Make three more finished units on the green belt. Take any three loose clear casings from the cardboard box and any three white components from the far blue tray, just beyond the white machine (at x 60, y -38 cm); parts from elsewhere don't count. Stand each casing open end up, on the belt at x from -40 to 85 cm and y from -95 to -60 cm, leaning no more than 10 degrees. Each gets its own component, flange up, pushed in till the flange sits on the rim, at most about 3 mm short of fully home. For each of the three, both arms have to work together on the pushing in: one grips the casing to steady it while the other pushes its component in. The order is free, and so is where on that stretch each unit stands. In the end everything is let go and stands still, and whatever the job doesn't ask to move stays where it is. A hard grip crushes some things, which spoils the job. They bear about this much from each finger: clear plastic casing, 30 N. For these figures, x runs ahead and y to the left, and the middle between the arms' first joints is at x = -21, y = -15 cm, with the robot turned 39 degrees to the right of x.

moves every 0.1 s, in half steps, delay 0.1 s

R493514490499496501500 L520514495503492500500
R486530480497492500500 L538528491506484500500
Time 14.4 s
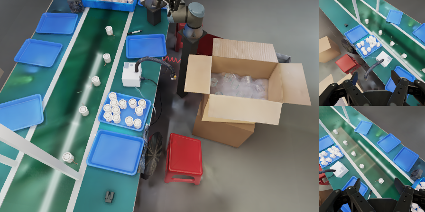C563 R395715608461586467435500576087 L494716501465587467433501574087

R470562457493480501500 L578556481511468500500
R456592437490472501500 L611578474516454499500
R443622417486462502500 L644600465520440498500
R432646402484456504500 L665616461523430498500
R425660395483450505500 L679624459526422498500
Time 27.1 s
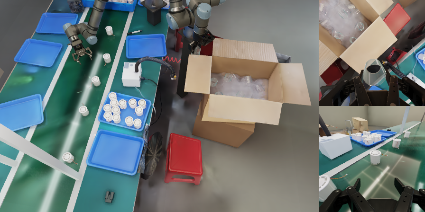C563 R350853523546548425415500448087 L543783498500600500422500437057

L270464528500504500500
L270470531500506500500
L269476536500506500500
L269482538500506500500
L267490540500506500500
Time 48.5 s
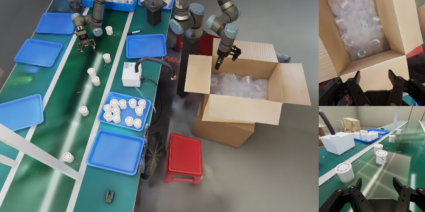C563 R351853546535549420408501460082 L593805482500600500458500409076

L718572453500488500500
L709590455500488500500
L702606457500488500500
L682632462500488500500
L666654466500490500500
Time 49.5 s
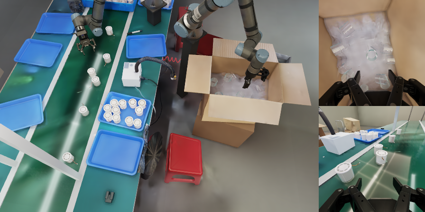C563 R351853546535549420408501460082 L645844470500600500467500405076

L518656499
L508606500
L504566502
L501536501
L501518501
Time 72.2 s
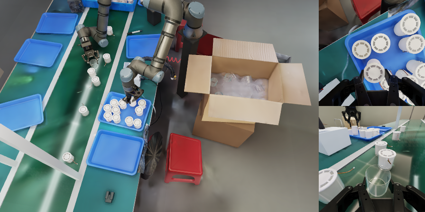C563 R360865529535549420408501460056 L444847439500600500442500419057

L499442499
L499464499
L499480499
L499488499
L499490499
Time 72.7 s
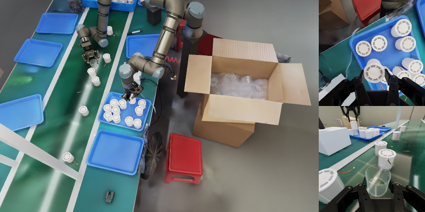C563 R360865529535549420408501460056 L444839439500600501442501419057

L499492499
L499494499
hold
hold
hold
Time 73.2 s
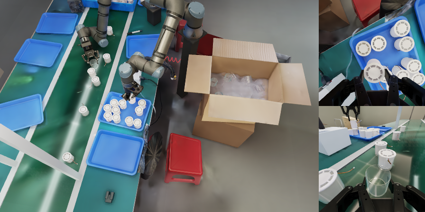C563 R360865529535549420408501460056 L444838439500600500442500419057

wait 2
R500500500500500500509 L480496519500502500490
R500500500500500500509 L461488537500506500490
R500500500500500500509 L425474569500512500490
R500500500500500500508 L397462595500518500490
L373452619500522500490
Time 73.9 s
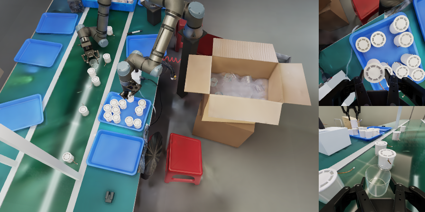C563 R360865529535549420408501460065 L439837443500600500440500420057

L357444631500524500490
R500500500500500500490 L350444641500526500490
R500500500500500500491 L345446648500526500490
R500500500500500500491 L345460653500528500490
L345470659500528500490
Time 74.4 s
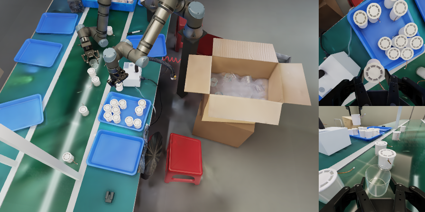C563 R360865529535549420408501460056 L416828464500600500430500429057

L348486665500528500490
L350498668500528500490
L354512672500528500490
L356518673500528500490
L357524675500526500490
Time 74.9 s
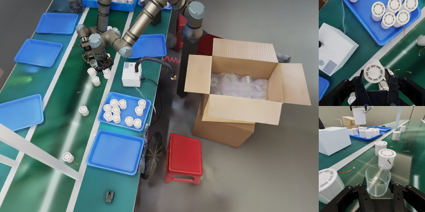C563 R360865529535549420408501460056 L395826486500600500421500439057

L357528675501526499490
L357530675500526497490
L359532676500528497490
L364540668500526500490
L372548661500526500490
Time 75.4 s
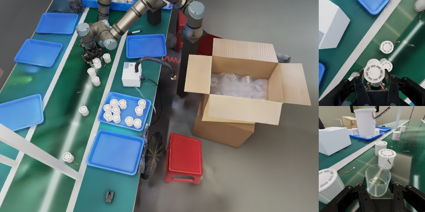C563 R360865529535549420408501460056 L373830512500600500413500450057

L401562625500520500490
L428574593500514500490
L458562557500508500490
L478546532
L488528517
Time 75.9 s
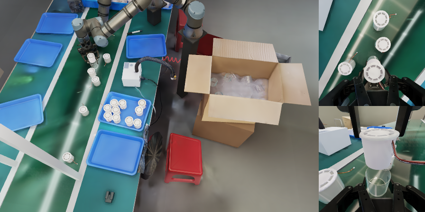C563 R360865529535549420408501460056 L359839530500600500409500459057

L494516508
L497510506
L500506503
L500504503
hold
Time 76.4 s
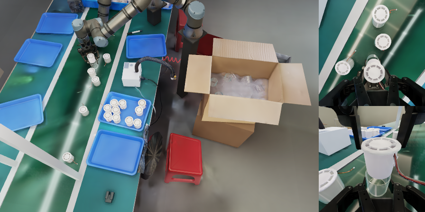C563 R360865529535549420408501460056 L358841531500600500409500459057

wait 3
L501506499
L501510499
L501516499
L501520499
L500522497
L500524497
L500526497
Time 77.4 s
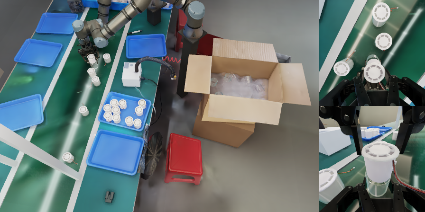C563 R360865529535549420408501460056 L358843531500600500409500460057

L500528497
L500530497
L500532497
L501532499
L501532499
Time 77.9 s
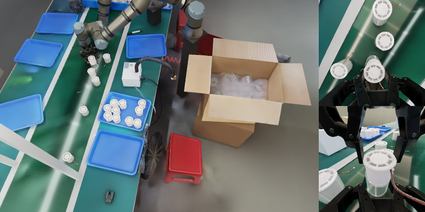C563 R360865529535549420408501460056 L358847531500600500409500460057

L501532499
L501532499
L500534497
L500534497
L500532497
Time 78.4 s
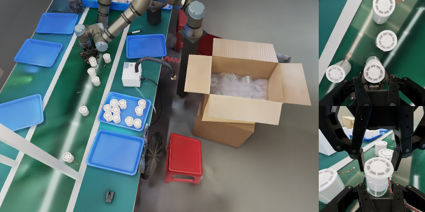C563 R360865529535549420408501460056 L358852531500600500409500460057

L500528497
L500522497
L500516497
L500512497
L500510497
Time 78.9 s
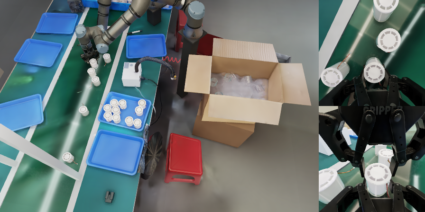C563 R360865529535549420408501460056 L358856531500600500409500460057

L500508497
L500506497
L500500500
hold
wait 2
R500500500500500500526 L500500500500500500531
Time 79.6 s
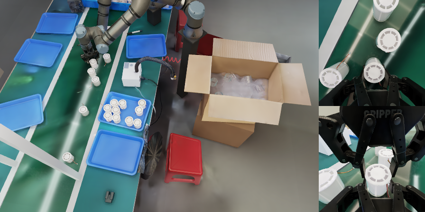C563 R360865529535549420408501460056 L358857531500600500409500460057

R500498500500500500526 L500500500500500500531
R500498500500500500526 L500500500500500500531
R500498500500500500526 L500500500500500500531
R492484518500500500511 L500470500500500500525
R482470536 L500442500500500500510
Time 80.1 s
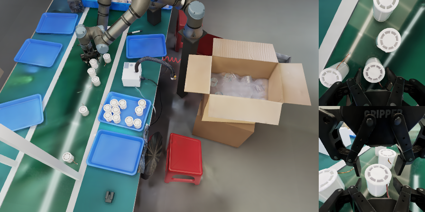C563 R360865529535549420408501460082 L358857531500600500409500460082

R472450560 L513392496
R464436578 L526348495500496500500
R462428594 L567334486500490500500
R464424604 L605330477500484500500
R473428617 L645348470500478500500
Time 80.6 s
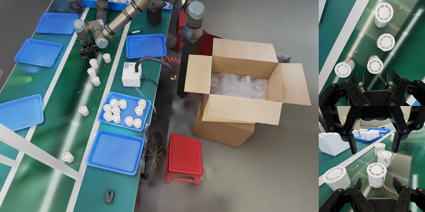C563 R356857538535549420408501460082 L361841531500600500409500458087

R484434626 L673366465500474500500
R495462634 L692382461500472500500
R502488639 L700390458500470500500
R507510626 L706396458500470500500
R509526613 L708398457500470500500
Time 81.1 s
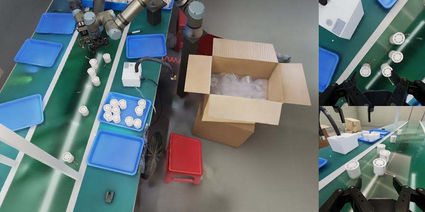C563 R354850559535549420408501460082 L390820525500600500416500446087

R507524579 L709398458500470500500
R504518551 L709400458500468500500
R502510528 L710402460500468500500
R500504514 L710404460500468500500
R498502507 L713410460500466500500
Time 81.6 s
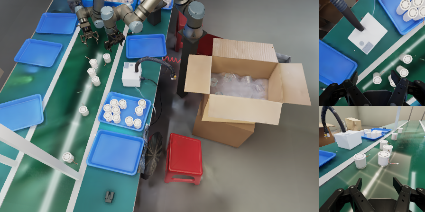C563 R355853568535549420408501460082 L418806519500600500425500434087

L716414460500464500500
L719424460500460500500
L722432460500458500500
L724442460500454500500
L726450462500452500500
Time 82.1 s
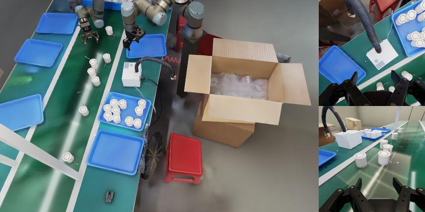C563 R355853569535549420408501460082 L450793512500600500439500421087

L727462460500448500500
L729472462500444500500
L729484462500440500500
L729492462500438500500
L729502459500438500500
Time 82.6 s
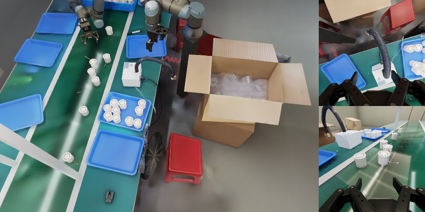C563 R354853569535549420408501460082 L484788505500600500463500407087

L729510456500440500500
L727520452500442500489
L725530449500444500489
L722540446500446500489
L719546440500448500490
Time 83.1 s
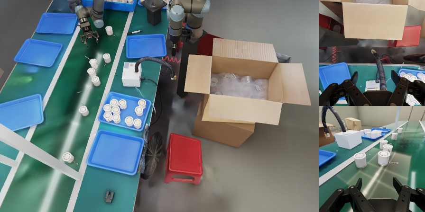C563 R354853568535549420408501460082 L518790498500600500493500400084

L718556436500450500500
L715562433500452500500
L712572430500456500500
L710578427500458500500
L707582427500460500500
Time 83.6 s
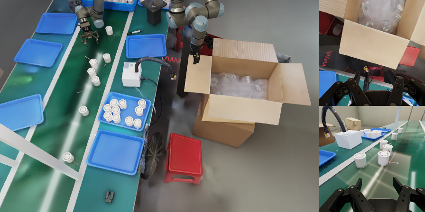C563 R354853568535549420408501460082 L551798488500600500519500402076

L706584423500460500500
L707584421500460500500
L706586420500462500500
L700596423499462499500
L694606425499464499500
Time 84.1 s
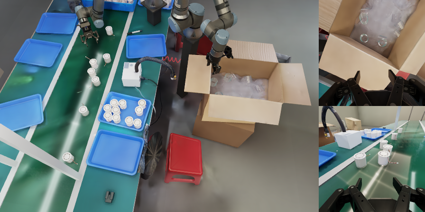C563 R354853568535549420408501460082 L584812475500600501541501409076

L654640441499472499500
L614670457500478500500
L573698475500486500500
L541716488500492500500
L520714495
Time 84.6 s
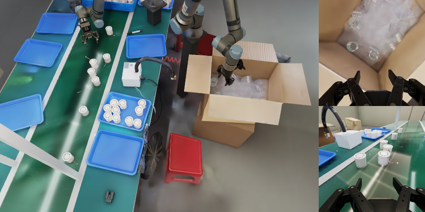C563 R354853569535549420408501460082 L602833467500600501551501414076

L510708499
L503672503
L503640503
L503592500
L503556500
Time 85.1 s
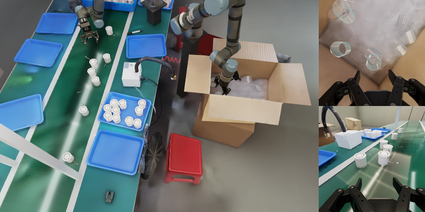C563 R354853569535549420408501460082 L604861467500600501552501415076

L503528500
L503514500
L503506500
hold
hold
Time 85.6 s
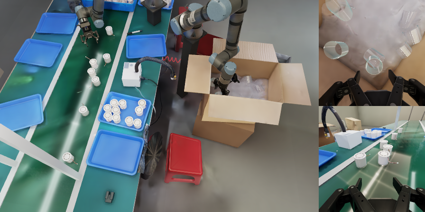C563 R354853569535549420408501460082 L604867467500600500552500415076

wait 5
L500516500
L501536499
L501554499
L503568500
L503568500
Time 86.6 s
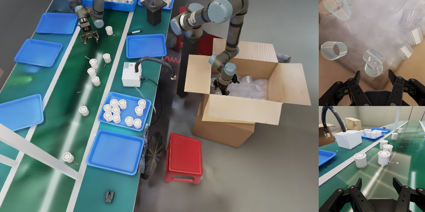C563 R354853569535549420408501460082 L604871467500600500552500415076

L501566501
L501550501500500500481
L500534500500500500481
L500522500500500500481
L500512500
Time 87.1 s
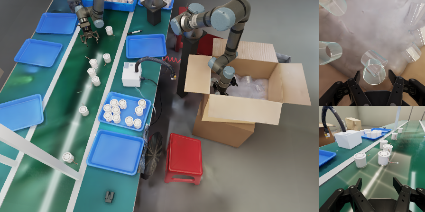C563 R354853569535549420408501460082 L605878467500600500552500415071

L500508500500500500491
L500504500
hold
hold
hold
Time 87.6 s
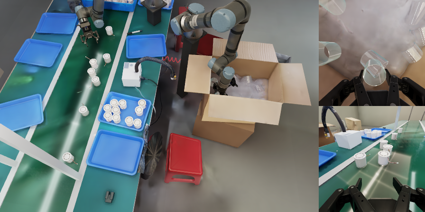C563 R354853569535549420408501460082 L605879467500600500552500415058

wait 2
L499482501
L499464501
L499432501
L499406501
L499394501
L499390501
L499416501
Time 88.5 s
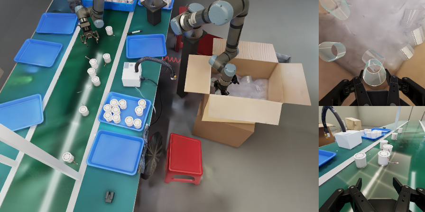C563 R354853569535549420408501460082 L605869467500600500552500415058

L499444501
L499468501
L499484501
L499492501
L499494501
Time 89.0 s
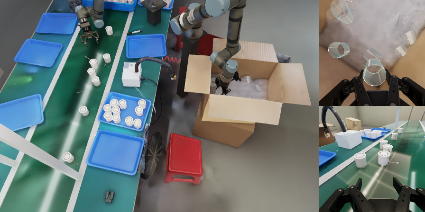C563 R354853569535549420408501460082 L605861467500600500552500415058

hold
hold
hold
hold
hold
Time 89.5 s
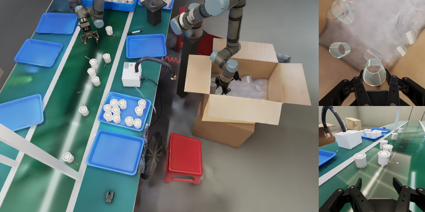C563 R354853569535549420408501460082 L604860467500600500552500415058

hold
L500464500
L500428500
L496374501
L491332503
L476304509500504500500
L461288515500508500500
L437288527500512500500
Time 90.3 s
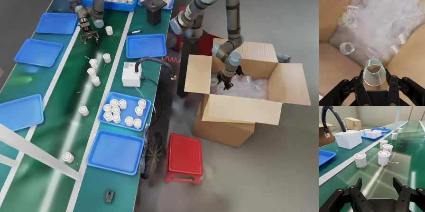C563 R354853569535549420408501460082 L604841467500600500552500415058

L417292535500516500500
L390308547500520500500
L370322555500524500500
L347344563500530500500
L331362570500532500500
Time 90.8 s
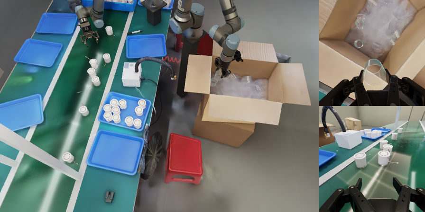C563 R354853569535549420408501460082 L591811472500600500545500410058

L319380576500536500500
L310394579500536500500
L304406582500538500500
L300414583500538500500
L296422581500540500500
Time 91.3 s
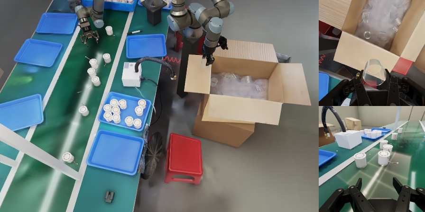C563 R354853569535549420408501460082 L560791484500600500526500403058

L294428580500542500500
L290436576500546500500
L287442573500548500500
L285448567499550501500
L281456566499552501500
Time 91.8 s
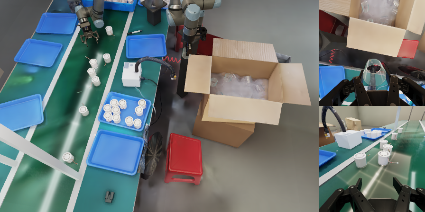C563 R354853569535549420408501460082 L532782494500600500505500400058

L279466561500556500500
L275474557500558500500
L274484555500560500500
L272494551500562500500
L271506553500562500500
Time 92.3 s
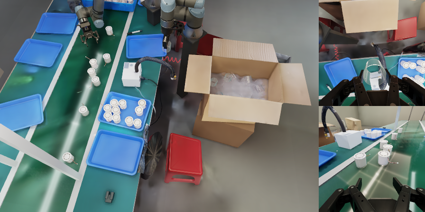C563 R354853569535549420408501460082 L499777503500600500476500403058

L272516554500560500500
L274528558500556500500
L276538561500554500500
L281552566499550501500
L283562568499546501500
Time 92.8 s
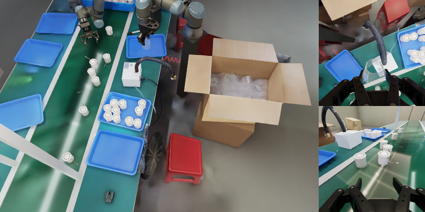C563 R354853569535549420408501460082 L465780511500600500448501415058

L289576574499542501500
L293584576500538500500
L299594579500536500500
L303602583500534500500
L306606583500532500500
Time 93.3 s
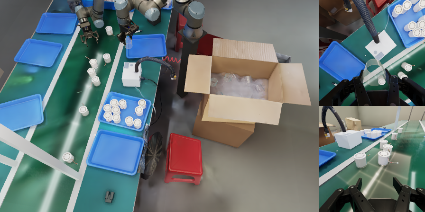C563 R354853569535549420408501460082 L434791521500600500431500428058

L307610585500530500500
L310612585500530500500
L310612585500528500500
L311612586500528500500
L311612586500528500500
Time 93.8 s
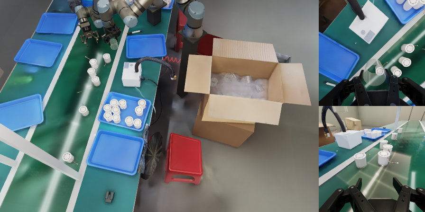C563 R354853569535549420408501460082 L405807533500600500420500440058

L311614586500530500500
L311614586499530501500
L318624582499528501500
L327634579500526500500
L363660565500522500500
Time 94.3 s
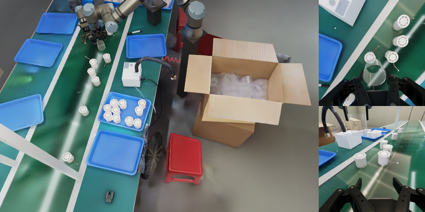C563 R354853569535549420408501460082 L374826547500600500411500454058

L396684550500516500500
L434684532500510500500
L461676520500506500500
L480642511
L491610505
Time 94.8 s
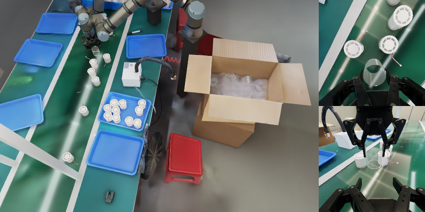C563 R354853569535549420408501460082 L362852553500600500409500459058

L494572503
L497544503
L499524501500500500512
L499512501500500500512
L499506501500500500512
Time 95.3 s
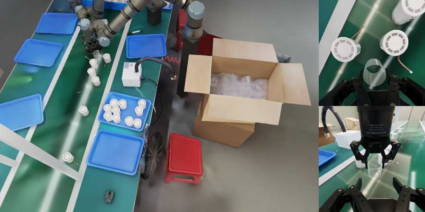C563 R354853569535549420408501460082 L362860553500600500408500460058

L499504501500500500512
L499502501500500500505
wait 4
L500472500
L500444500
L513398482
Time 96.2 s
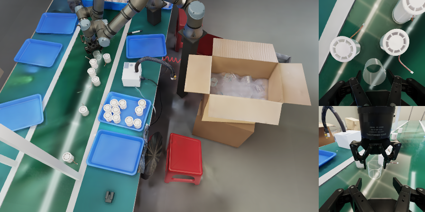C563 R354853569535549420408501460082 L361860553501600500408501460070

L525362465500502500500
L557366424500506500500
L582380386500508500500
R507510485 L602406355500510500500
R515520469 L617424336500510500500
